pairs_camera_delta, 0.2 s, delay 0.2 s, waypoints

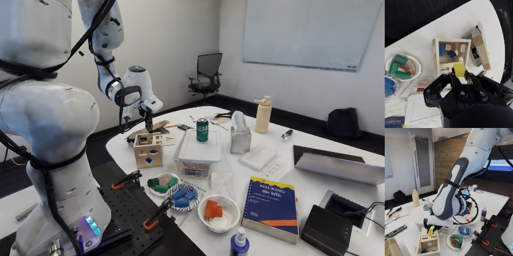R -217 4 977, -1 70 72, -16 -71 69, 30. Camera 646, -2 -89 -45

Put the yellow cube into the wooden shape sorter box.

position x=-16 y=-4 z=+29 rotation rx=+0.3 ry=+0.1 rz=+0.5 grip=-30
